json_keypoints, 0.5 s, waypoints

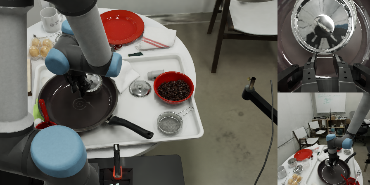R 424 24 106, -10 9 -99, -62 -79 -1, 30. Camera -393 -163 1084, 63 -3 -77, -5 -100 0
{"arm": {"points": [435.6, 13.5, 225.2, 439.5, 43.5, 106.5, 408.8, 4.3, 106.0]}}

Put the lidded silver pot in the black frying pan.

{"arm": {"points": [446.3, 80.7, 201.3, 440.1, 99.2, 82.5, 427.6, 83.7, 82.4]}}
